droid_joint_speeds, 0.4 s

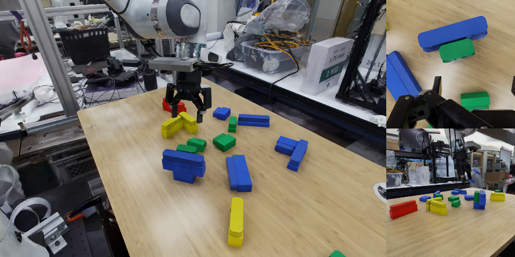R joints -1 15 16 -116 -11 112 -2, 501 96 162, -26 -20 -94, -40 91 -8, 88. Camera 224 -390 507, 43 71 -56, 83 -55 -5

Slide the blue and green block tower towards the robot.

[0.03, 0.27, 0.00, 0.21, -0.14, -0.21, -0.22, 0.00]
